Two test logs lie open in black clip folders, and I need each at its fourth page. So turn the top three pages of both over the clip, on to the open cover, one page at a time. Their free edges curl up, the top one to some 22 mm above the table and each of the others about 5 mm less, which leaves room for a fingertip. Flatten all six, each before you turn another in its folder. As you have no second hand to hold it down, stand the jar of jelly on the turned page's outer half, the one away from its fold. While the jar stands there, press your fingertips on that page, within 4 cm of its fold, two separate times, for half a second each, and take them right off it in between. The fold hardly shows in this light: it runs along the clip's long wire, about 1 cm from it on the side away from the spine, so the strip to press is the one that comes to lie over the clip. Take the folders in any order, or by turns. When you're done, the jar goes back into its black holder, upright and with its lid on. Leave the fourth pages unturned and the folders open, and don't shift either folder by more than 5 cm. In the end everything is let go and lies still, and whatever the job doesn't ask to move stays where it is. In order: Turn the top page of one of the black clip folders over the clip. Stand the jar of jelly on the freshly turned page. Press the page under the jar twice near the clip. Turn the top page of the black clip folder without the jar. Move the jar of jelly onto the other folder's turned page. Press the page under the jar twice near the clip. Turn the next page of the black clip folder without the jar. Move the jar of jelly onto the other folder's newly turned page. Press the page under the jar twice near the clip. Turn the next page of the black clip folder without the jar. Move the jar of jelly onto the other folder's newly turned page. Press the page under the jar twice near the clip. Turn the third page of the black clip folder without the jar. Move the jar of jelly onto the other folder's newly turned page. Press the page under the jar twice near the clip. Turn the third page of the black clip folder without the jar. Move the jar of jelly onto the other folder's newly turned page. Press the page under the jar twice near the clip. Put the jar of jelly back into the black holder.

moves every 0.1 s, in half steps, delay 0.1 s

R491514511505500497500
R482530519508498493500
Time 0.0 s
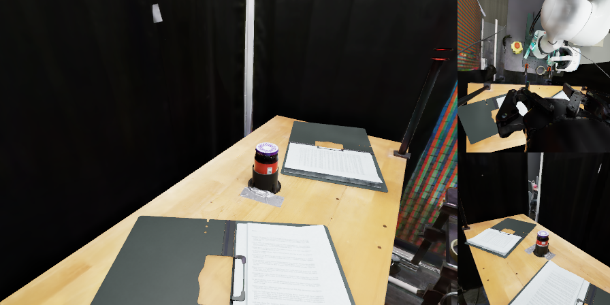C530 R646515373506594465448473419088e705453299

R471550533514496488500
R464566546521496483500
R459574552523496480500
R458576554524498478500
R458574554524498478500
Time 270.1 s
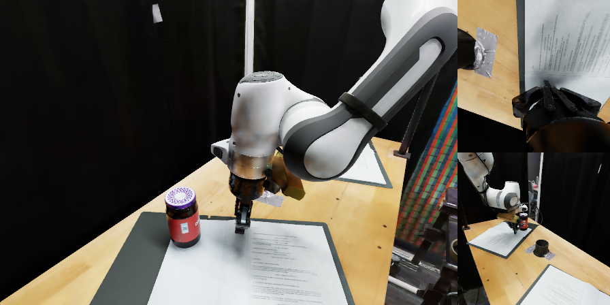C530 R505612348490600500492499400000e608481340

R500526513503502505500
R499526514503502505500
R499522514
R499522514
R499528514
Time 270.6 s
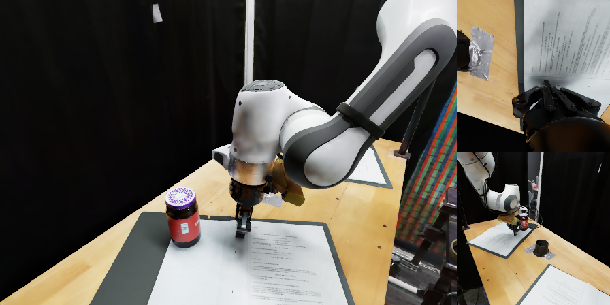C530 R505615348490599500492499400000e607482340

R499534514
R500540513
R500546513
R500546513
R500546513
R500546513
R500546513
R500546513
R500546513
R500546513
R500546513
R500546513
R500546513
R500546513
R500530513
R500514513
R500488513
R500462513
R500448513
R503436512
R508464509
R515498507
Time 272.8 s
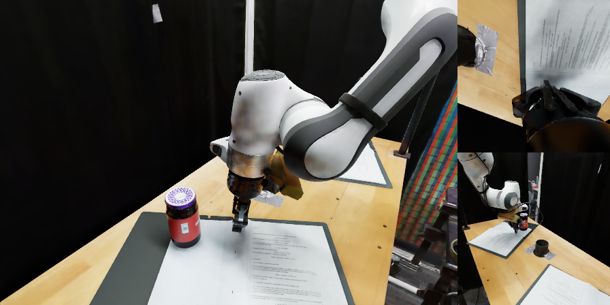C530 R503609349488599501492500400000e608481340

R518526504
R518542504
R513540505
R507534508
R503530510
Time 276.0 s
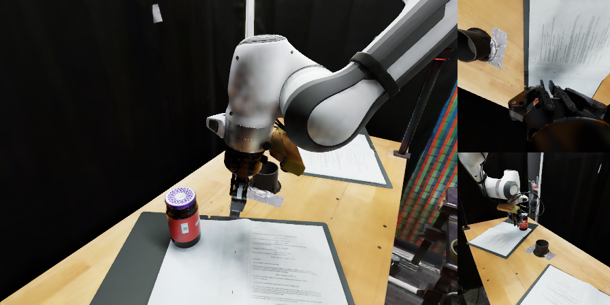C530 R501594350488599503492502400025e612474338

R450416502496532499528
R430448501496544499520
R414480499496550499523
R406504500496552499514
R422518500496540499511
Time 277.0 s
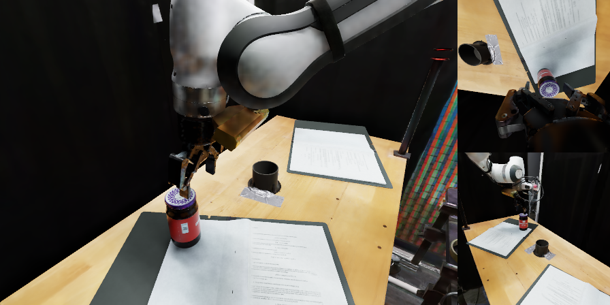C530 R482580350492599506451502413088e603486334

R460506499496516502500
R464506497496514502500
R466504499497514500500
R468504498499514502500
R467504497499514502500
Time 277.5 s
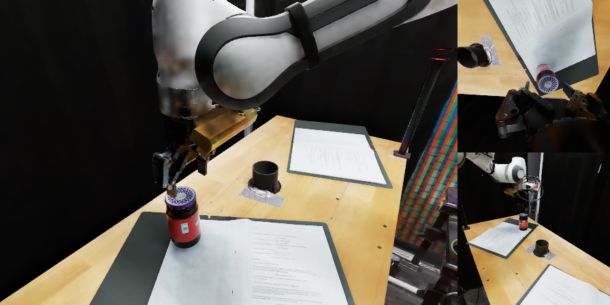C530 R477581351493599507442501418088e599493333

R468504495499512502500
R474504495497508500500
R479504494496506502500
R484504495
R488502496
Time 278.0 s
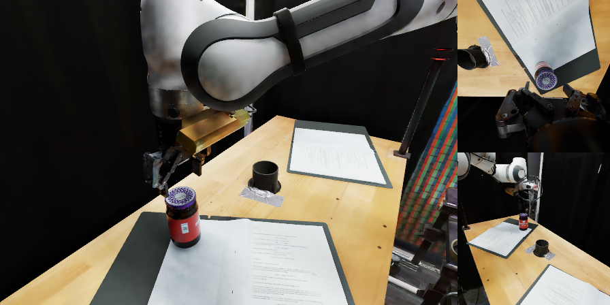C530 R474581351493599507438502422088e597500332

R491502495
R492500494
R494502495
R495502496
hold
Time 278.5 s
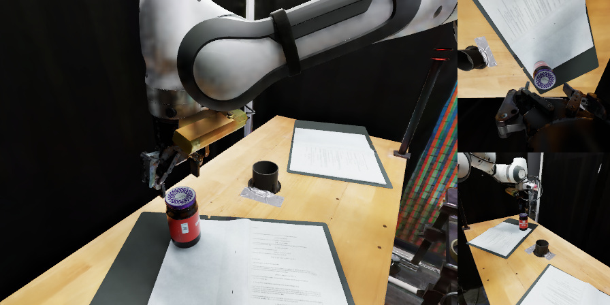C530 R472581350492600506437500423088e596501332

hold
hold
hold
hold
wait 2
R502516501
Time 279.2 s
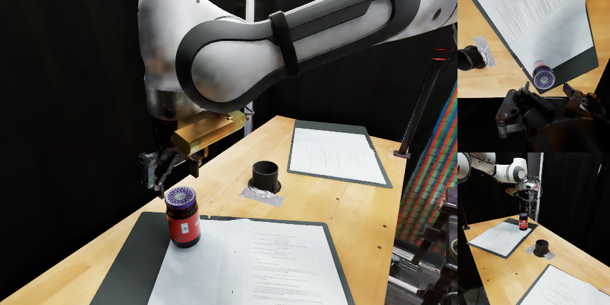C530 R472582350492599506437500423088e596502331

R502534501
R502554501
R499562502
R496560502
R493542502
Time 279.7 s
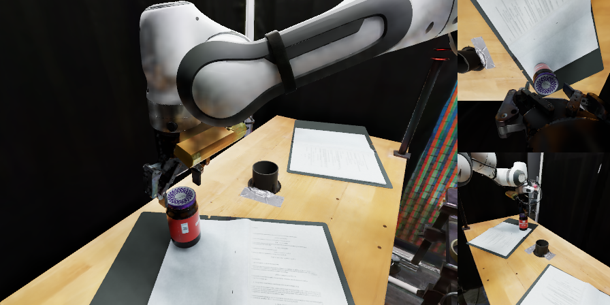C530 R473588350494600506437501422088e595504332

R493532502
R493526502
R493522502
R493520502
R493520502
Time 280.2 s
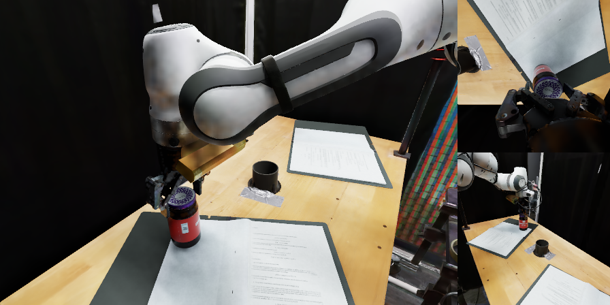C530 R473594350494600506437501422088e594507332

R493520502
R493522502
R493522502
R493518502
R493512502
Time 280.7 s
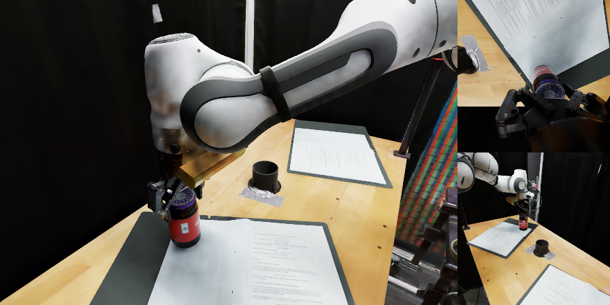C530 R473597350494600506437501422088e594509332

R493506502502498504460
R493504502501498506460
R496502502502500504460
R500504500502500501460
R503502500502500501460
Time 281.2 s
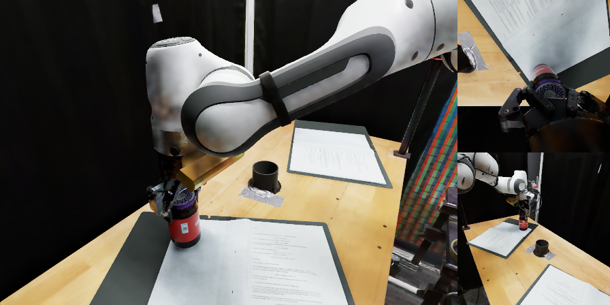C530 R472598350493600506437500422072e594509332

R503502500502500501460
R503502500502500501460
hold
hold
hold
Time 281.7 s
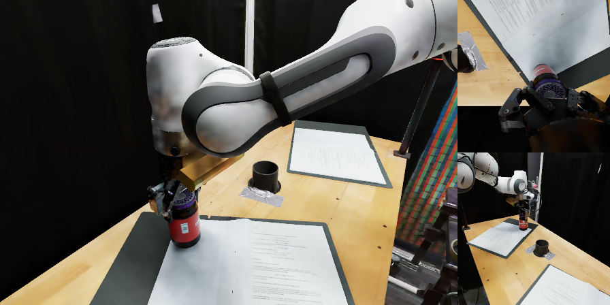C530 R472598350492600506437500422072e594509332

hold
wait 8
R504490498
R506478499
R506458499
R506440499
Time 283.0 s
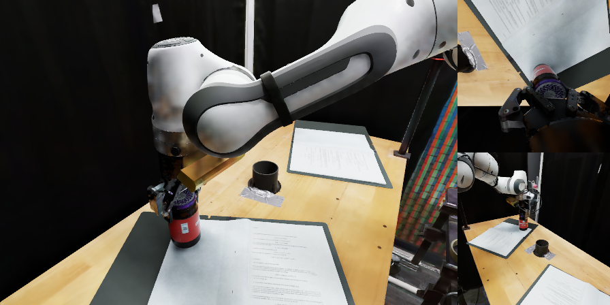C530 R472598350492599506438500422072e594508332

R506410502
R506382505
R524378518
R542384530
R563408546
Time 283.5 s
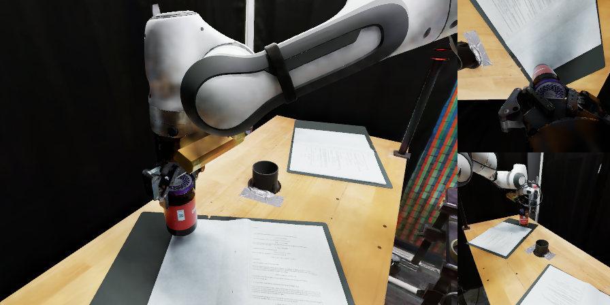C530 R471587352490599507437499422072e596503332

R578430556498500493490
R587446561498500493490
R586452559
R585452554
R583450550
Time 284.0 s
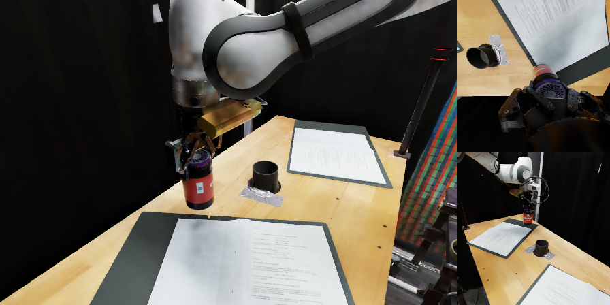C530 R481580364492599507437501422072e602490337

R583448547
R581446548
R580448547
R579448549
R579452549
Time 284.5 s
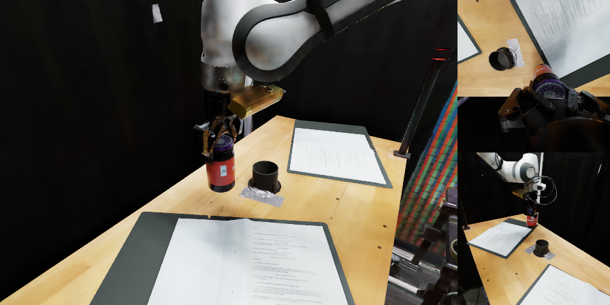C530 R494577376493600507437501423072e610479340

R577454548
R576456549
R574460548
R573464549
R571466548
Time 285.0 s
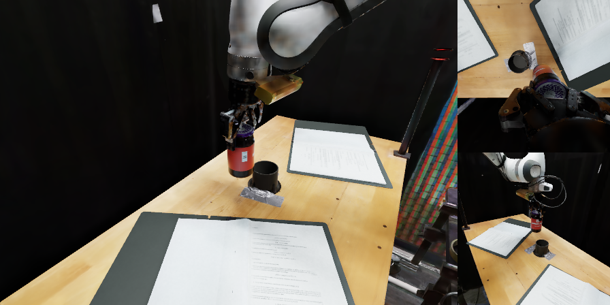C530 R507575388494600507437501423072e617471343

R571468548
R569468549
R565470546
R558472540
R543472526
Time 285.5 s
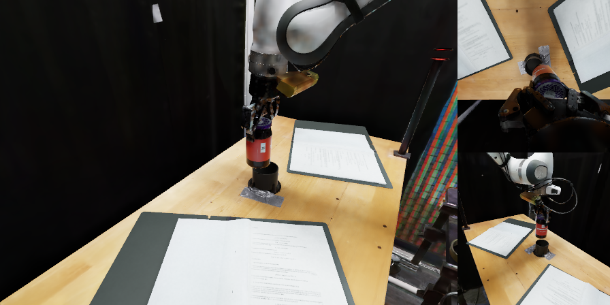C530 R520576400494600507437501423072e623467346

R527484511
R514492501
R507498498
R502494497
R497492498
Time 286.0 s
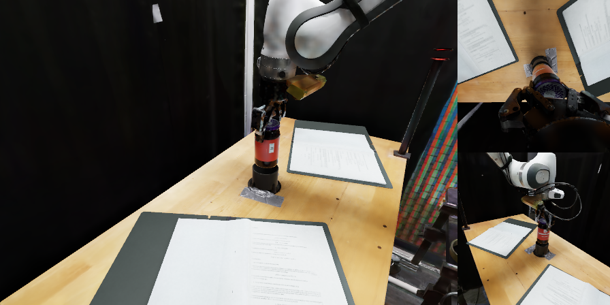C530 R526579404494600507437501423072e625466347

R494490498
R491492498
R490494500
R489498501
R487496500
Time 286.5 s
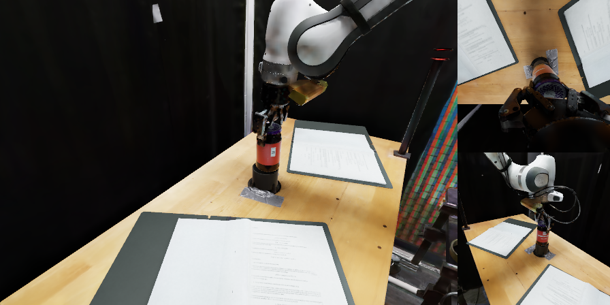C530 R527582404494600507437501423072e625466347

R487490500
R487490500
R487490500
R487490500
R487490500
R487490500
R490490500
R490490500
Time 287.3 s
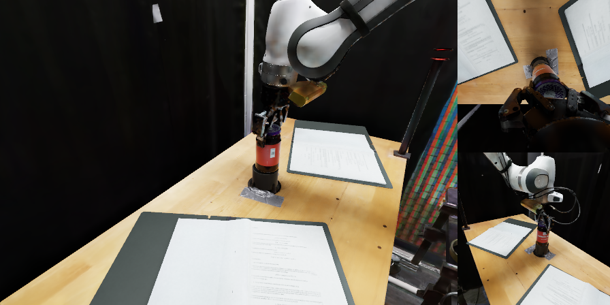C530 R527582404493600507437501422072e625466347

R492490501
R492490501
R494490501
R497494500
hold
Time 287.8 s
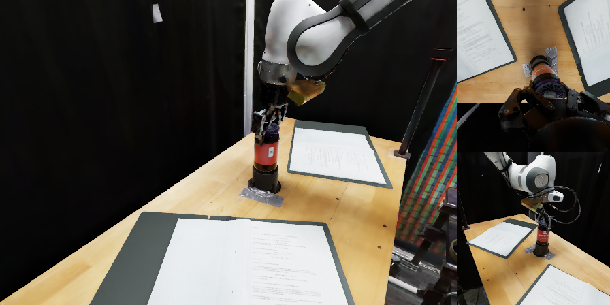C530 R525581404492599507437500422072e625466347

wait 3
R504504498
R504508498
R504510498
R503514500
R500516500
R500516500
